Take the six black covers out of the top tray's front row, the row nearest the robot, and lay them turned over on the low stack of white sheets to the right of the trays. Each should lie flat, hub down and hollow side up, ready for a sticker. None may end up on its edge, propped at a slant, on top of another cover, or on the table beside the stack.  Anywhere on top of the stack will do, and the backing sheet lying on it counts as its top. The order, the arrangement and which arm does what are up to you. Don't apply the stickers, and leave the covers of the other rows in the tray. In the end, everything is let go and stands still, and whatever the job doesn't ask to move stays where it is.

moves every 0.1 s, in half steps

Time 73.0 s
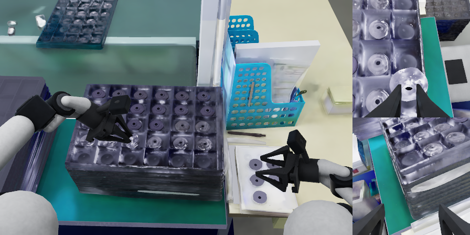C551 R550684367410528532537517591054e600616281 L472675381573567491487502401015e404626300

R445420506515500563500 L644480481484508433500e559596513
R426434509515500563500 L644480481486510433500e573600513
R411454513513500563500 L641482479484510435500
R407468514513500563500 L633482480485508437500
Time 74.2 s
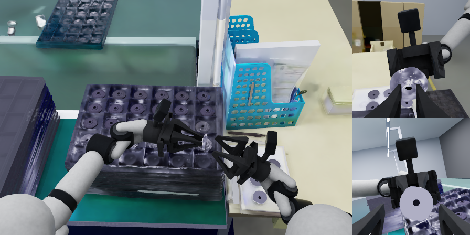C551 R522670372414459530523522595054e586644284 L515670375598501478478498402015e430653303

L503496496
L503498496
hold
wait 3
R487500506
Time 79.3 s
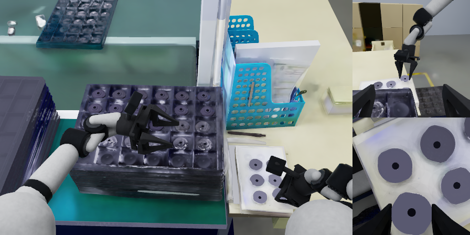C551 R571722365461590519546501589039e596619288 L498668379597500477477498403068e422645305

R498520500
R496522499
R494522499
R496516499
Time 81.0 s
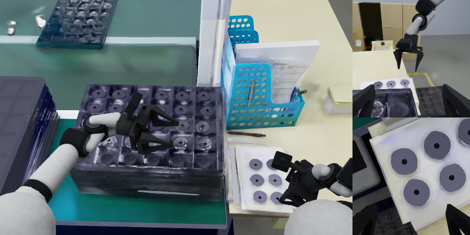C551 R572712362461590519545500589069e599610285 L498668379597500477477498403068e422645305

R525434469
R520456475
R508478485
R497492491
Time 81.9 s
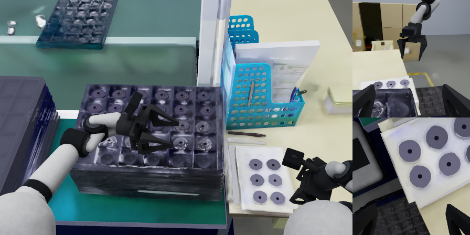C551 R576702358462591519545500589069e601600280 L498668379597500477477498403068e422645305

hold
hold
hold
hold
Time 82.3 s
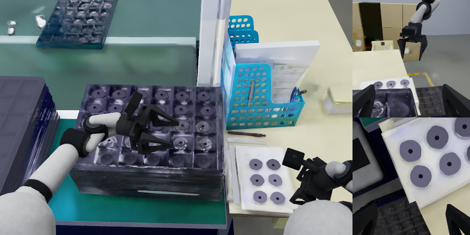C551 R576702357462591519545500589069e601600280 L498668379597500477477498403068e422645305

hold
hold
hold
hold
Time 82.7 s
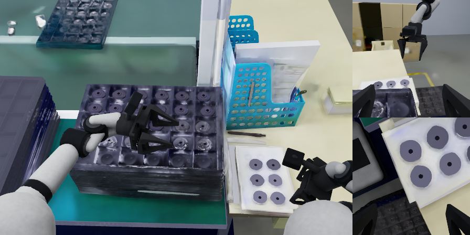C551 R576702357462591519545500589069e601600280 L498668379597500477477498403068e422645305

hold
hold
hold
hold
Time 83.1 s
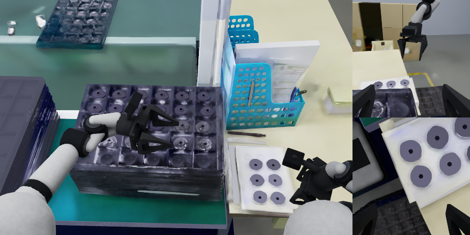C551 R576702357462591519545500589069e601600280 L498668379597500477477498403068e422645305

done
